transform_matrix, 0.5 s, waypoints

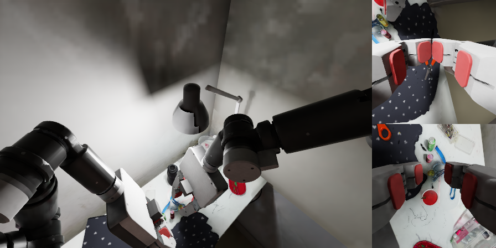R 318 9 94, -2 30 -95, 89 44 12, 46. L 183 36 165, -17 -38 -91, -88 -36 31, 7. Base. Camera 77 -1 757, 69 -2 -72, -1 -100 1
right matrix: -0.452 0.892 -0.020 0.318 0.848 0.436 0.301 0.009 0.277 0.119 -0.954 0.094; gripper: 0.046
left matrix: 0.448 -0.879 -0.165 0.183 -0.851 -0.362 -0.381 0.036 0.275 0.311 -0.910 0.165; gripper: 0.007
base: 0.000 0.000 0.000

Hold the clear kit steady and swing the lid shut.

right matrix: -0.445 0.895 -0.028 0.321 0.844 0.430 0.320 0.004 0.299 0.119 -0.947 0.108
left matrix: 0.456 -0.874 -0.166 0.183 -0.845 -0.367 -0.389 0.037 0.279 0.318 -0.906 0.165; gripper: 0.006
